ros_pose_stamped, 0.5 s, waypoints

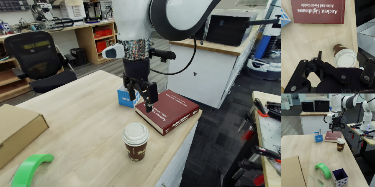R 561 283 171, -8 3 -100, -91 41 9, 88. Camera 377 606 472, 41 -72 -56, -88 -48 -2
pose: {position: {x: 0.5608, y: 0.2827, z: 0.1712}, orientation: {x: 0.541, y: -0.840, z: -0.034, w: 0.028}}
gripper: {position: 0.0880}

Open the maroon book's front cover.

pose: {position: {x: 0.5686, y: 0.0957, z: 0.1553}, orientation: {x: 0.530, y: -0.818, z: -0.187, w: 0.124}}
gripper: {position: 0.0882}
